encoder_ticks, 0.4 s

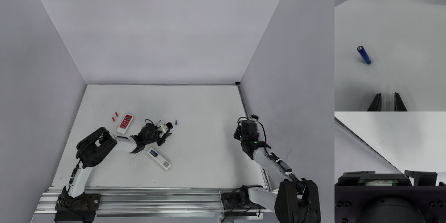R joints 3 69 34 -11 23 21, 322 -451 120, 66 -36 -66, 47 88 -1, 60. L joints -48 130 67 34 8 12, 363 -38 28, 48 -74 -47, -87 -48 -12, 17. Camera -116 -25 964, 56 -1 -83, -1 -100 0
2078,2828,2435,1923,2312,2289,60,1502,3523,2814,2437,2140,2182,17

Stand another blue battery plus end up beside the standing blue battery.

2078,2828,2435,1923,2312,2289,60,1502,3392,2743,2256,2223,2407,17
